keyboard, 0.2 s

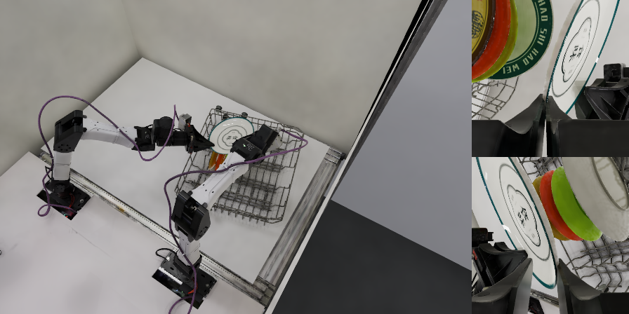R 14 1000 666, -11 69 71, 44 68 -59, 23. L -92 1047 711, 94 27 21, 21 -94 26, 3. Camera 1257, 0 85 53, 100 0 0

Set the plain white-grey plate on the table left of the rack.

R> d1 r3 s4 e1 L> f1 x3
